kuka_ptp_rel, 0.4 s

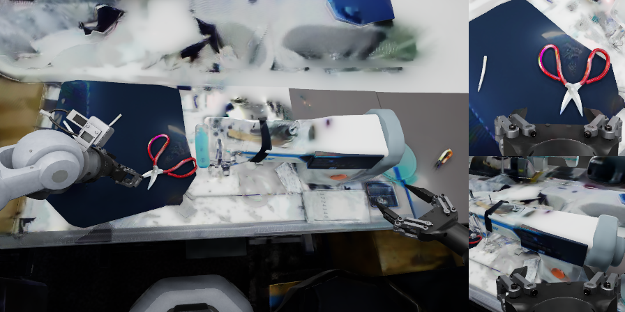R joints -132 49 110 123 52 -35 -54, 303 -438 247, 75 32 -58, 40 -92 2, 90. L joints 134 31 -86 -119 -113 42 -27, 437 154 85, 30 -23 -92, -61 -79 0, 90. Camera 152 3 829, 39 -15 -91, -7 -99 14

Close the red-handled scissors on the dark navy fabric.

L: PTP_REL {A1 -6.68, A2 34.34, A3 12.92, A4 21.80, A5 -19.91, A6 0.11, A7 9.33}
